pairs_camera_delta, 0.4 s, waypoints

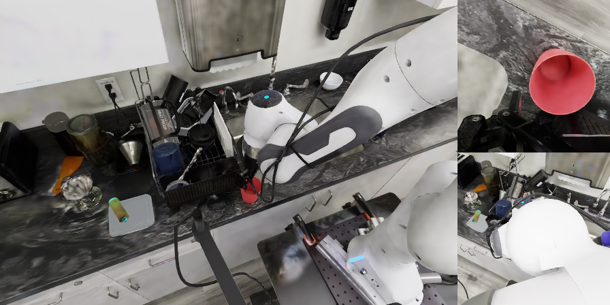R 82 91 806, 0 62 79, -70 56 -44, 88. Camera 810, 0 -63 -78

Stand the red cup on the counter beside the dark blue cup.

position x=-3 y=+38 z=+50 rotation rx=-0.4 ry=+0.4 rz=-0.2 grip=+1
